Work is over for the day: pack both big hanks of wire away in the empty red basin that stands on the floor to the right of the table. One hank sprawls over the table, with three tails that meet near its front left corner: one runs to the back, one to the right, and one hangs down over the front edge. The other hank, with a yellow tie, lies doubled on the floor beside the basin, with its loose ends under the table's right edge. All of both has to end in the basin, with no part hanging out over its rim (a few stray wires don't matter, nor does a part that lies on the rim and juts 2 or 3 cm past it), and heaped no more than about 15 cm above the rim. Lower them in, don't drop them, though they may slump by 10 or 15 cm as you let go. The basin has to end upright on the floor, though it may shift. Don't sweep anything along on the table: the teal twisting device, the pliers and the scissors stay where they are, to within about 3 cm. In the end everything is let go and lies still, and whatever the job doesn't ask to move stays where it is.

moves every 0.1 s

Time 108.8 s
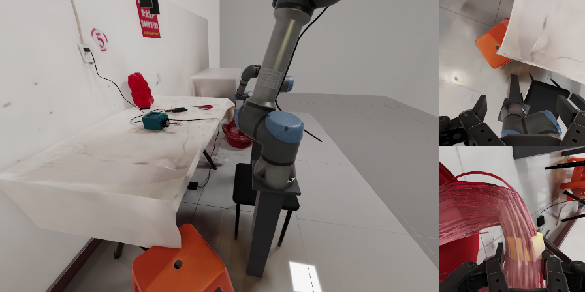C531 R565697712470564429477423440043 L468491359501600500485500599087

R509504515503501499528
R508504513503501499521
R507503513503500499508
R508504514503500499500
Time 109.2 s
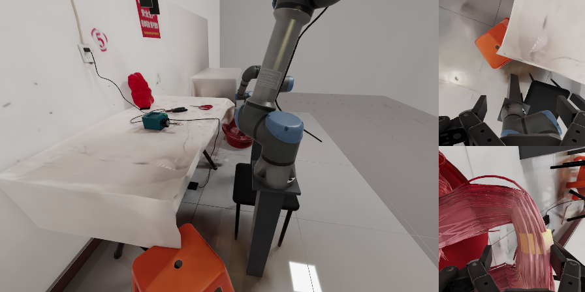C531 R568699717470567432476426437072 L468491359501600500485500599087

R509504516503500499500
R509505515503500499500
R509504515503500499500
R509505515503501498500
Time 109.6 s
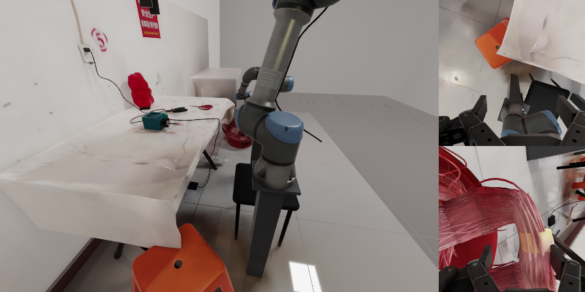C531 R571700722471570434475428435072 L468491359501600500485500599087

R508504514503501499500
R507505512503501499500
R507506513504500499500
R508507515504500498500
